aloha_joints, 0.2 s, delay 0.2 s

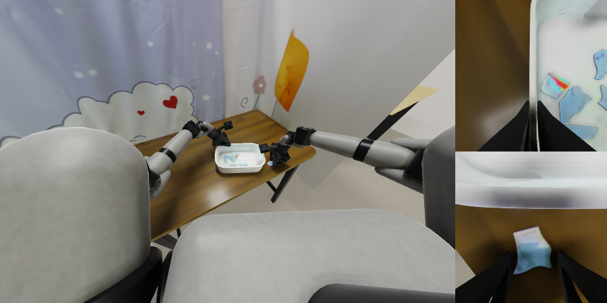R joints -38 53 -52 -102 -11 31 -65, 491 -196 13, -2 17 -98, 100 0 -2, 45. L joints -29 24 -26 -83 -6 15 -73, 585 40 65, 1 -70 -71, -100 -1 0, 7. Torso joints 577. Base. Camera 66 56 549, 69 -1 -72, -3 -100 -1
[-0.499, 0.420, -0.462, -1.453, -0.107, 0.268, -1.282, 0.08, -0.668, 0.917, -0.914, -1.788, -0.186, 0.543, -1.133, 0.50, 0.577, 0.000, 0.000, 0.000]

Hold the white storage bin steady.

[-0.505, 0.416, -0.456, -1.437, -0.111, 0.252, -1.293, 0.03, -0.666, 0.913, -0.912, -1.784, -0.190, 0.540, -1.124, 0.51, 0.577, 0.000, 0.000, -0.001]
